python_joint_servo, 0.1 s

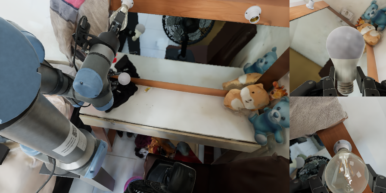R joints -103 -87 -152 61 97 -61, 406 -413 567, 100 -9 3, -7 -49 87, 63. L joints -123 -155 -105 82 50 53, 387 -389 274, 29 -95 3, -53 -19 -82, 35. Camera -163 -570 913, 57 6 -82, 10 -99 -1
right.servo_j([-1.790, -1.515, -2.659, 1.060, 1.699, -1.062])
right.gripper.move(0.063)
left.servo_j([-2.143, -2.704, -1.829, 1.439, 0.871, 0.918])
left.gripper.move(0.035)

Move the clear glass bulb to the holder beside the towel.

right.servo_j([-1.783, -1.523, -2.655, 1.064, 1.692, -1.000])
right.gripper.move(0.024)
left.gripper.move(0.000)
